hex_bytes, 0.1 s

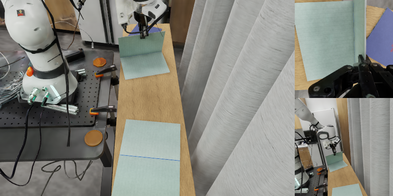R -21 590 808, -5 97 24, -16 -24 96, 2. Camera 748, 0 79 62, 100 0 0

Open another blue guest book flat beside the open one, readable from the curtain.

7C57DF7D78837E48BCFFE
